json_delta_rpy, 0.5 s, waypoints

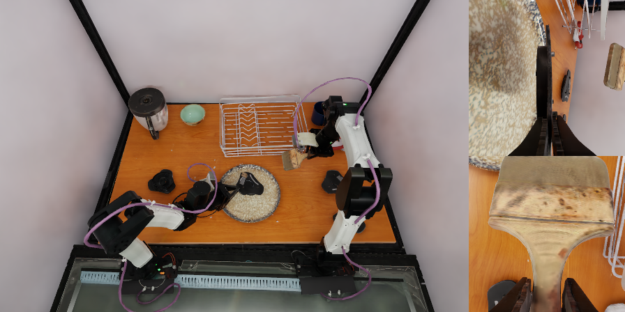R 351 -278 178, 5 26 -96, 100 5 6, 18. L 256 -5 90, 51 -78 -36, 17 -32 93, 2. Camera -155 -12 967, 54 1 -84, -1 -100 -2

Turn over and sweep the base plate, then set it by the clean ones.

{"right": {"position": {"x": 2.5, "y": -73.5, "z": 24.6}, "rotation": {"roll": -5.7, "pitch": -11.7, "yaw": -24.3}, "grip": 0.00}, "left": {"position": {"x": 29.5, "y": -114.0, "z": 51.4}, "rotation": {"roll": -1.4, "pitch": 0.0, "yaw": -0.7}, "grip": 0.00}}
